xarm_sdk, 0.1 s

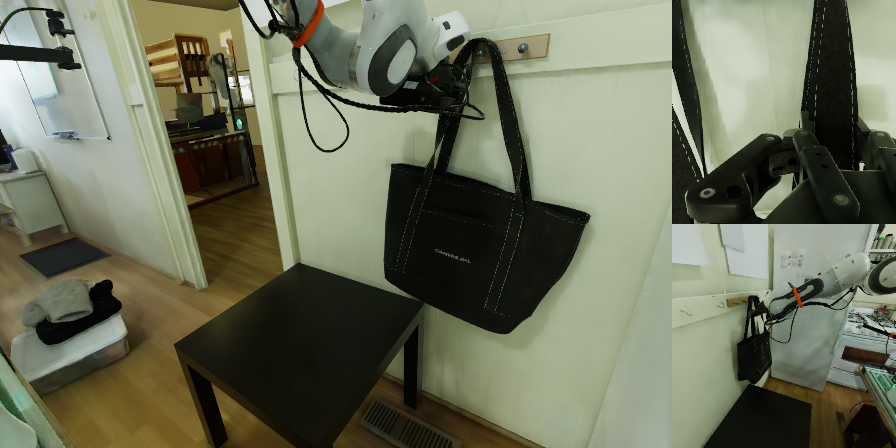R 889 -166 128, 80 -9 -59, 21 97 14, 30. Camera 72 -421 192, 74 56 -39, 57 -81 -8
arm.set_servo_cartesian([889.4, -166.2, 128.3, 166.6, 52.4, 157.2])
arm.set_gripper_position(293)

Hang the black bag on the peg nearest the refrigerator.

arm.set_servo_cartesian([887.8, -167.3, 134.0, 167.1, 52.9, 157.7])
arm.set_gripper_position(0)
